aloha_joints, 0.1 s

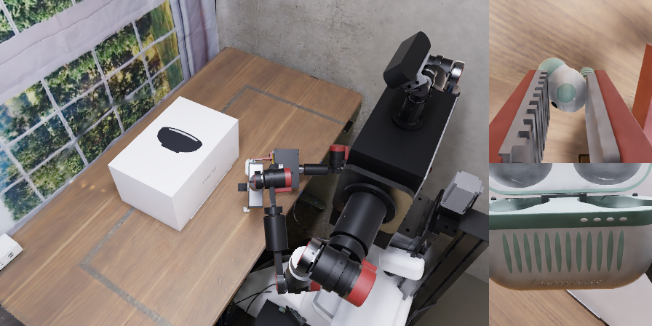R joints 87 -100 -104 -80 -64 -19 22, 417 -39 79, 86 51 0, 44 -74 51, 60. L joints -96 -104 144 -111 2 95 -84, 374 34 71, 28 -44 -85, 44 -73 52, 14. Camera -28 759 1190, 34 -55 -76, -85 -52 0
[-1.679, -1.824, 2.515, -1.933, 0.034, 1.653, -1.472, 0.20, 1.511, -1.738, -1.810, -1.390, -1.117, -0.324, 0.383, 0.86]

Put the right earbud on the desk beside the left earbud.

[-1.665, -1.816, 2.515, -1.915, 0.042, 1.626, -1.472, 0.13, 1.511, -1.740, -1.807, -1.394, -1.115, -0.320, 0.387, 0.27]
